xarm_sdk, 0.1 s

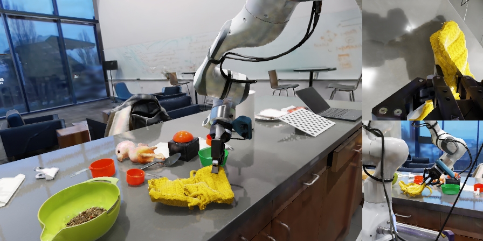R 435 8 65, -33 60 -73, -35 64 69, 18. Camera 25 483 404, 74 -62 -26, -65 -75 -6
arm.set_servo_cartesian([435.4, 8.0, 64.5, 136.5, 0.0, -151.4])
arm.set_gripper_position(176)

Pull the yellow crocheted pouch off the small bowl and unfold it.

arm.set_servo_cartesian([430.8, 5.8, 58.5, 137.0, 1.5, -150.6])
arm.set_gripper_position(2)
